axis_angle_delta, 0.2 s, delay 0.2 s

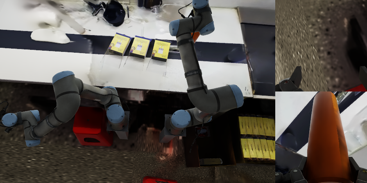R 568 -293 493, 36 -30 -88, 71 70 6, 64. L -99 943 111, 9 46 -88, 95 -31 -7, 88. Camera -328 45 1475, 37 3 -93, 8 -100 0

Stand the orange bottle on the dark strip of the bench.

right position: 12.5 20.8 -3.4; rotation: -0.01 0.00 1.00 23.6; gripper: 2.4
left position: 0.0 0.0 0.0
